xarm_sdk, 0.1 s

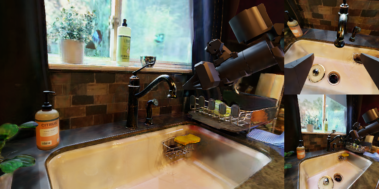R 464 193 246, 84 15 -51, 18 -98 1, 86. Camera 158 597 303, 80 -57 -19, -57 -82 7
arm.set_servo_cartesian([463.7, 192.7, 245.8, 179.3, -59.1, 11.1])
arm.set_gripper_position(850)

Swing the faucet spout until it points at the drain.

arm.set_servo_cartesian([456.5, 190.7, 248.4, 179.3, -59.1, 11.7])
